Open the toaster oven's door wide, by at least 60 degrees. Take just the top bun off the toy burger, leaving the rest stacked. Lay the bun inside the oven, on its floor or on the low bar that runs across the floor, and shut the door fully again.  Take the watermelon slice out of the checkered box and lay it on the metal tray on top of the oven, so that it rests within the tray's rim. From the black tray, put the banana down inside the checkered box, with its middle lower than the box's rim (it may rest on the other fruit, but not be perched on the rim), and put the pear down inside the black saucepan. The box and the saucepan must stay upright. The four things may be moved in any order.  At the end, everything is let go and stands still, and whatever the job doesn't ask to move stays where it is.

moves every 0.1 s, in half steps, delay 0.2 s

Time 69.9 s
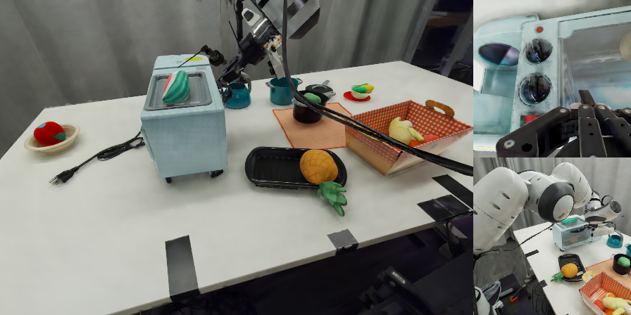C538 R481567427427569501498500400000e578476330

R492494494499496504500
R493494496
R493494496
R493496496
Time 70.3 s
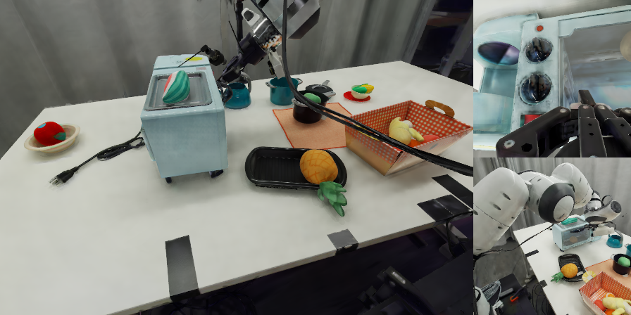C538 R480567427427568501499500400000e578476330

R493496496
R493496496
R493496496
R495496495
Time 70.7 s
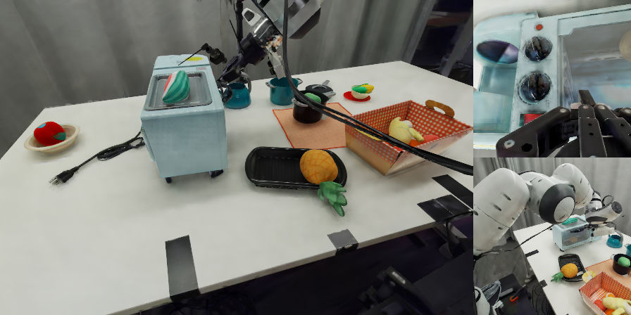C538 R480567427426568500500500400000e578476330

R495496495
R495496495
R495496495
R520482499500500498514
R546468506499500496509
R565456507500500492526
R582452509501500485517
R591458511500502482536
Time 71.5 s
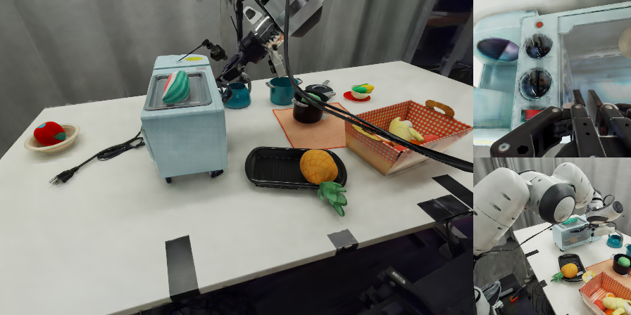C538 R481564428426567499500499400012e579476330

R596470506500502475526
R597478504499504471536
R597482502499504469527
R597482502497506470537
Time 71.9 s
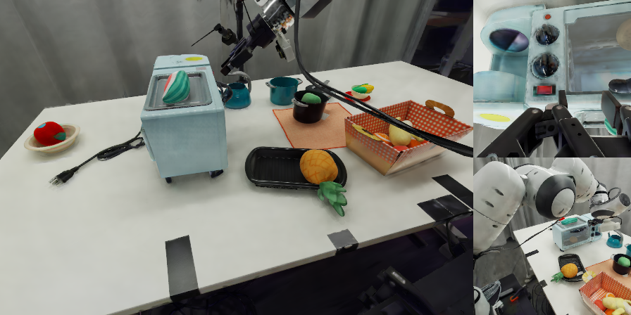C538 R487556430427568499502500400047e582471329

R597480502497506470527
R584490501498506474517
R567500499499506478507
R555510497500506482500
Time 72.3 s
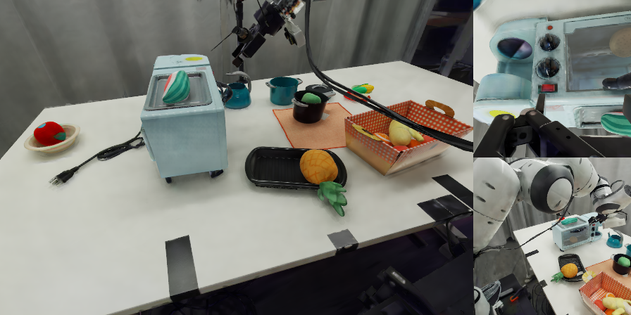C538 R494551431432573498503500400085e583468327

R551516496498508484500
R549518497498508484500
R549516499498508484500
R541510499501506487500
